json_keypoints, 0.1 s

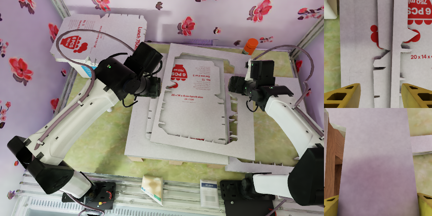R 399 -321 138, 64 -12 -76, -18 -98 1, 70. L 329 59 245, 45 -17 -88, -15 -98 12, 40. Camera -6 10 803, 41 1 -91, -1 -100 -2
{"right": {"points": [322.4, -306.3, 229.3, 406.6, -276.7, 137.5, 390.9, -364.9, 138.4]}, "left": {"points": [275.6, 80.0, 350.1, 324.5, 29.7, 248.1, 333.6, 89.1, 241.1]}}

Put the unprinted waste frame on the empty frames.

{"right": {"points": [321.6, -306.2, 222.5, 403.8, -295.9, 132.3, 395.3, -344.2, 132.3]}, "left": {"points": [275.6, 80.0, 350.2, 324.7, 29.9, 248.3, 333.7, 89.1, 241.3]}}
